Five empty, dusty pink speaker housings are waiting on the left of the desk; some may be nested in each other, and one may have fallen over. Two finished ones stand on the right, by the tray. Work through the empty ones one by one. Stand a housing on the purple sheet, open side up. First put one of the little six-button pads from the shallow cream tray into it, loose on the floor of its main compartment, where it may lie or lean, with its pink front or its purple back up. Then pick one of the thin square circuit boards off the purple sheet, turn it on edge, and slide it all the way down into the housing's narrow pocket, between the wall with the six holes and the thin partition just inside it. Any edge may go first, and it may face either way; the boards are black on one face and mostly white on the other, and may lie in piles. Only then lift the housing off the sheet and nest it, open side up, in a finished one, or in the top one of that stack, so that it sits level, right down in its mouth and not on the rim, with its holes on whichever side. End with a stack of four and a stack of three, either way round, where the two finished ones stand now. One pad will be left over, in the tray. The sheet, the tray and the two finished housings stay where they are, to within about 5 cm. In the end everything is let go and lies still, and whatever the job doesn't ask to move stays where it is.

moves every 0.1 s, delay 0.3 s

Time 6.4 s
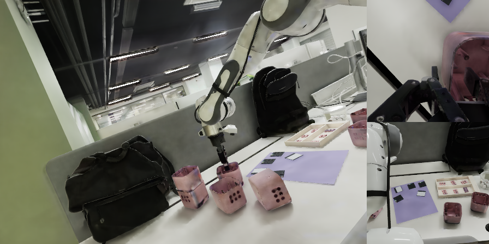C504 R524585458499600495480495402029e599467383

R503500501
R502500500
hold
hold
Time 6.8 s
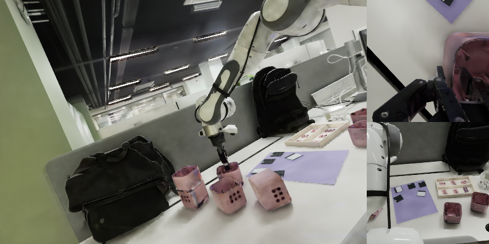C504 R524585458499600495480495402022e599467383

R500499498
R500499498
R501499499500500500478
R502499499500500500478
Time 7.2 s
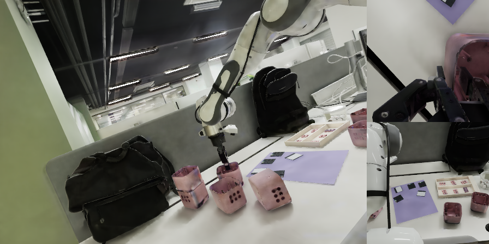C504 R524586458499600495480495402022e599467383

R502499499500500500478
R502499499500500500492
R502499499
R502499499
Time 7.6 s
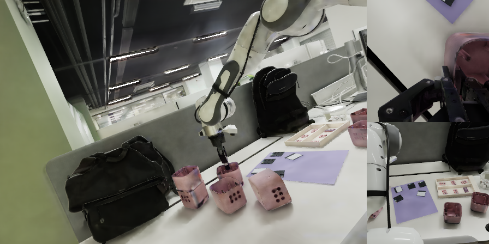C504 R524586458499600496480496402006e598467383

R502499499
R502499499
R502499499
R502499499
R502499499
R501491499
R500483499
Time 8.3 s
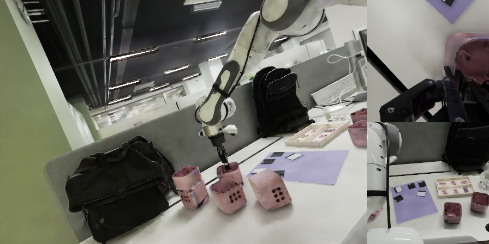C504 R524586458499600496480496402004e598466383

R501467499
R502454497499501500496
R514445489498508500496
R523441480498515501496
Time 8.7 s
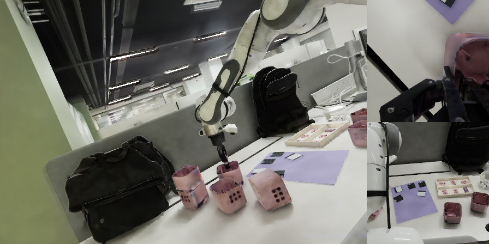C504 R525584459499600497480497402004e599465382

R533453471497520501496
R539466465496523502496
R531480469497518502496
R530487471498519502496
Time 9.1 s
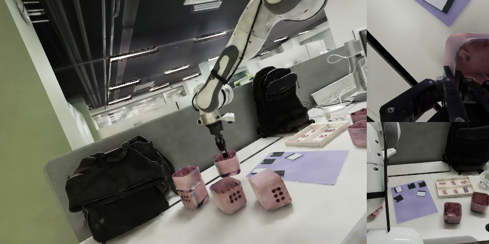C504 R528570459500600499471499404004e602456378

R529489472498520503496
R521491477498517503496
R525488477499518503496
R527485477499521503496
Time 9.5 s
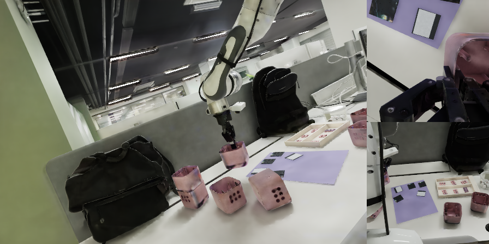C504 R540563451501600497453498412004e609443371

R521485481500518503496
R524483479500519503496
R526482477500520503496
R520485481500517503496
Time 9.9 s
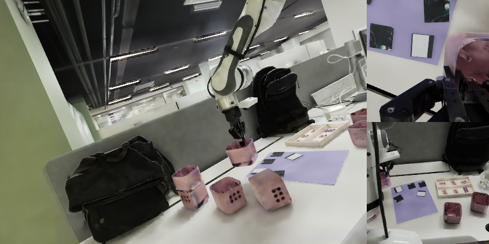C504 R549562445500600497437497422004e613437364

R523484480500518503496
R525482479500521503496
R519484484500517503496
R522483482501518503496
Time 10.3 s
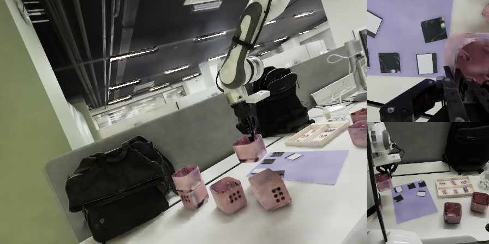C504 R559559439500600497424498435004e617431357

R524481481501520504496
R519484484501517504496
R522482483501519503496
R525480482501521503496
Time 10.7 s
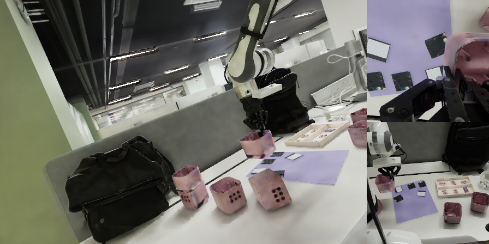C504 R568556433499600497413498451004e621426349

R518482486501517503496
R521481485501518504496
R523480483501520504496
R517482487501517503496
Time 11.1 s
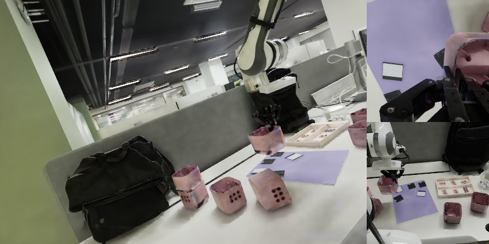C504 R578554427499600498405498469004e625422341

R521480486502518503496
R523479484502520503496
R517481487502517503496
R521483485502518503496
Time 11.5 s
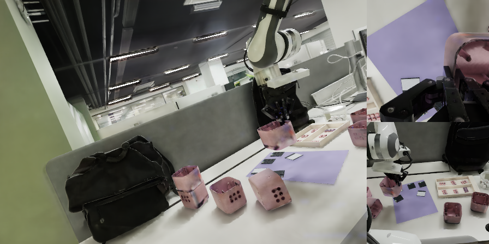C504 R587551421499600498401498487004e629420332

R524485483502520504496
R517487488501517504496
R515497491502515503496
R511506494502513503496
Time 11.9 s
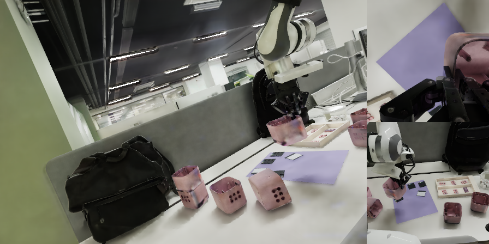C504 R596549415499600499400499506004e632419323

R506518497502511503496
R503525500502508503496
R498529505501505503496
R494533509501503503496
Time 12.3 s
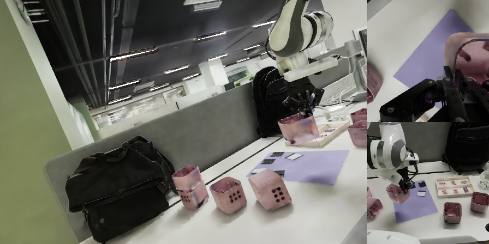C504 R603552410498600500402498521004e634418318

R490537513500502503496
R489540515500501503496
R488541515
R488541515
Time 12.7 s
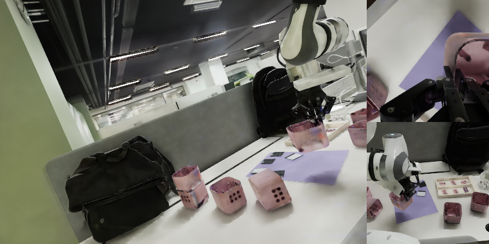C504 R606560407498600502403498526004e633419321

R488530515
R488527515
R488524516
R488518517
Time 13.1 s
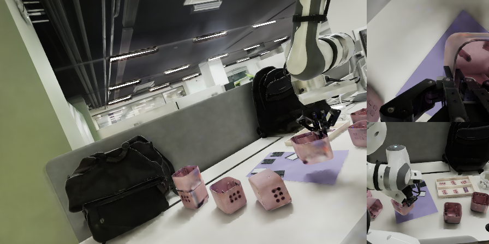C504 R606572406497600502404497527004e630420333

R488517518
R488516518
R488514518
R488513517
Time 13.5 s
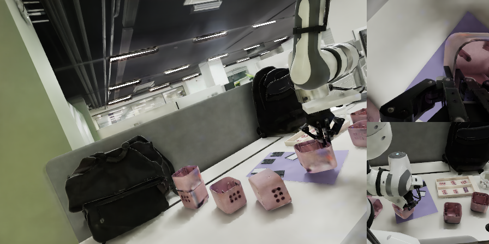C504 R607578406497600501404497527004e628422341

R489511516
R490510515
R490508515
R490508514
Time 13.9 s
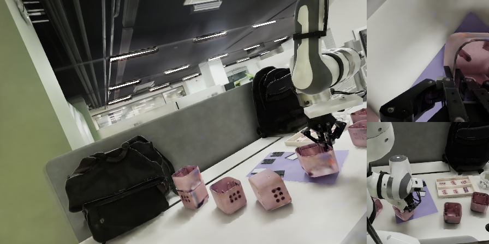C504 R607582405497600501404497527004e627423345

R491506513
R492505511
R492504511500500502532
R492503511500500502532
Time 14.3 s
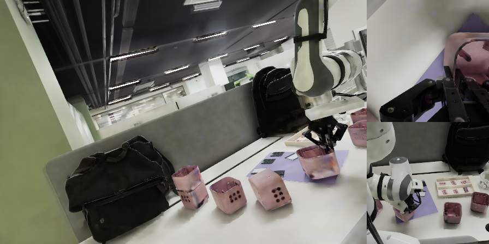C504 R607584405497600501404497527004e627424347

R491503511500499502532
R491503511500499501521
R491503511500499501510
R491503511
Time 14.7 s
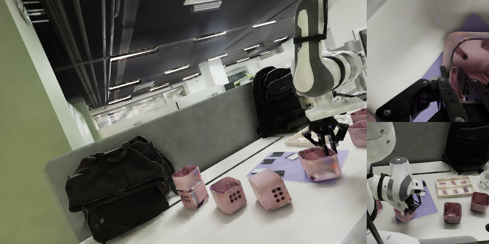C504 R607584405497600501404497528020e627424347

R491503511
R492503510
R495504507
R497503504
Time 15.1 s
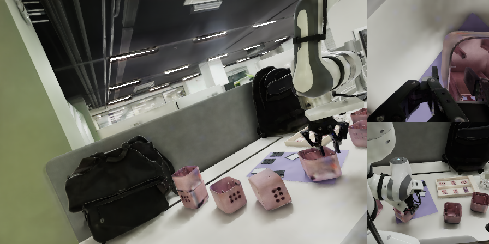C504 R606584405497600501404496528036e627424347

hold
hold
R501498499
R501497498
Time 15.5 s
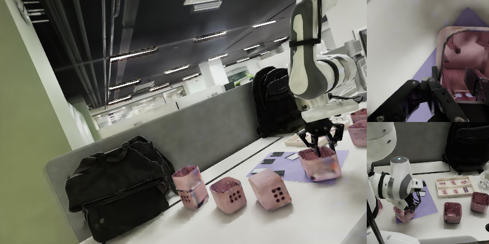C504 R605585408496600501404496527036e626425350

R501497498
R501497498
R501497498
R501497498
R501497498
R501497498
R501497498
R501497498
R501497498
R502498498
R502498498
R502499499
hold
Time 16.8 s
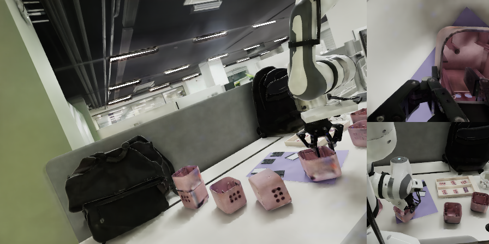C504 R604585408496600501404496527036e626425350

hold
hold
hold
R500493500
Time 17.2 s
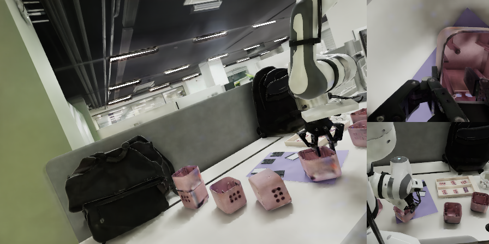C504 R605585408496600501404496527036e626425349

R500486500
R499475501
R499466501
R506461513501495500500
R512460524502490500500
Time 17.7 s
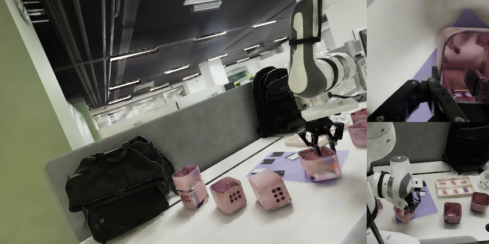C504 R605583407496600500404496527036e627424347

R518475535502486500500
R522490544501484500500
R524505549500483499500
R519512541499488499500
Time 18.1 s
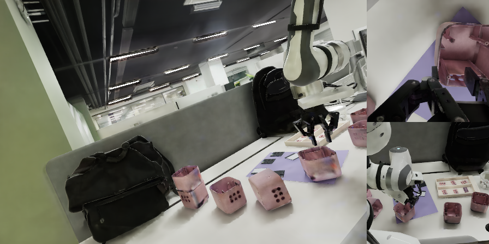C504 R606573410496600501402496522036e629421339

R518519543498487498500
R519523546498485498500
R522524552498483498500
R520522544499487498500
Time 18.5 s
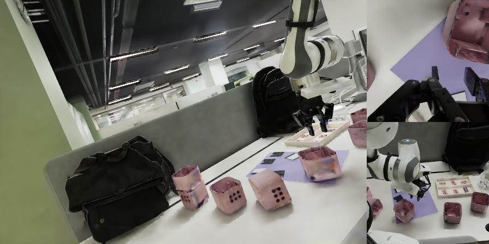C504 R612569420495600502400495507036e631421339

R521523546499487497500
R522524547499485497500
R524524551499482497500
R521522543499486498500
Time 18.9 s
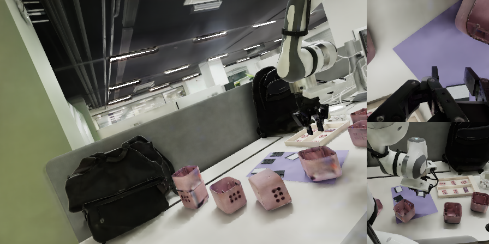C504 R616571430495600502400495493036e631424348

R523523545498486498500
R523525546498485498500
R525525551499483498500
R520524543499487498500
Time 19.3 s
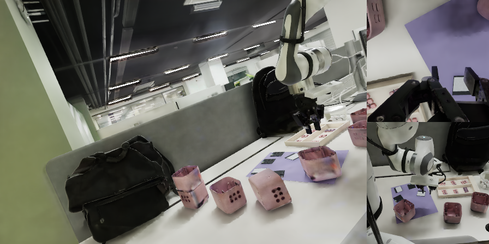C504 R621574440496600501402497479036e632427356

R521525544499486498500
R522526545499485498500
R524527550499483498500
R520525542499487498500
